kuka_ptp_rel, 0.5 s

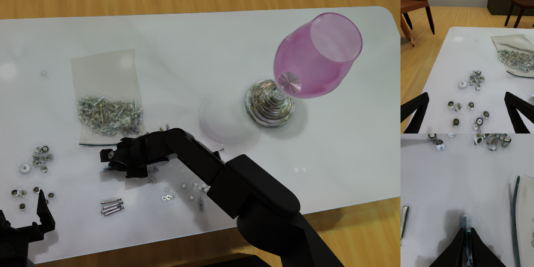R joints -58 -12 66 -23 -26 52 17, 506 175 17, 0 68 -74, 100 1 0, 10. L joints -4 -21 18 105 26 -8 -38, 438 381 125, 93 1 -36, 2 -100 2, 99. Camera 306 137 920, 27 -22 -94, -18 -97 18

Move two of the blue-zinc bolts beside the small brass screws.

R: PTP_REL {A1 0.59, A2 2.99, A3 -3.18, A4 -8.52, A5 -4.89, A6 -0.60, A7 9.52}
R: GRIP(24.8)
L: GRIP(99.0)
